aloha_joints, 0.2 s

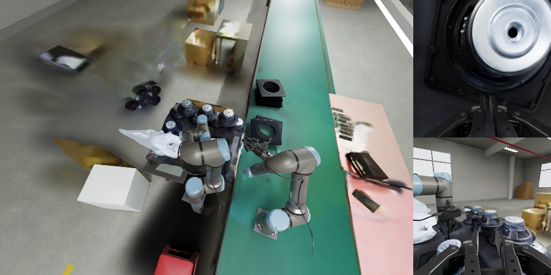R joints -55 -124 -130 73 120 -1, 475 52 250, 44 90 0, 90 -44 0, 31. L joints -58 -95 -126 -47 92 106, 437 404 80, 0 1 -100, -96 -27 0, 11. Camera -263 91 1304, 51 19 -84, 37 -93 1
[-1.012, -1.664, -2.203, -0.824, 1.604, 1.856, 0.12, -0.956, -2.171, -2.272, 1.274, 2.088, -0.018, 0.36]

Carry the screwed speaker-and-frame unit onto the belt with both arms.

[-1.003, -1.632, -2.184, -0.877, 1.589, 1.865, 0.37, -0.956, -2.171, -2.272, 1.274, 2.088, -0.018, 0.36]
